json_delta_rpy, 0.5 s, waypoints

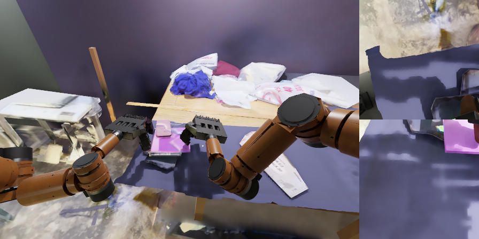R 643 -58 65, 3 42 -91, -76 59 25, 61, tips -95 -72 150, -110 -133 153, -89 -154 147, -37 -90 43, -19 -109 35. L 635 163 58, -9 -24 -97, 92 36 -17, 101, tips -88 63 157, -138 166 149, -117 189 141, -37 90 43, -18 109 35. Base. Camera 92 0 601, 80 0 -60, -1 -100 0

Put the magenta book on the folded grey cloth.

{"right": {"position": {"x": 0.1, "y": 0.2, "z": -5.8}, "grip": 0.40, "thumb": {"thumb_x": -0.1, "thumb_y": -0.4, "thumb_z": -0.3}, "index": {"index_x": -0.1, "index_y": -0.2, "index_z": 0.2}, "middle": {"middle_x": -0.2, "middle_y": 0.0, "middle_z": -0.7}, "ring": {"ring_x": -0.2, "ring_y": -0.2, "ring_z": -0.1}, "little": {"little_x": -0.2, "little_y": -0.2, "little_z": -0.3}}, "left": {"position": {"x": 0.8, "y": 0.3, "z": -4.5}, "rotation": {"roll": 0.1, "pitch": -0.1, "yaw": -0.1}, "grip": 0.66, "index": {"index_x": -0.2, "index_y": 0.1, "index_z": -0.1}, "middle": {"middle_x": -0.1, "middle_y": -0.2, "middle_z": -0.8}, "ring": {"ring_x": -0.2, "ring_y": 0.2, "ring_z": -0.1}, "little": {"little_x": 0.1, "little_y": 0.0, "little_z": 0.3}}}
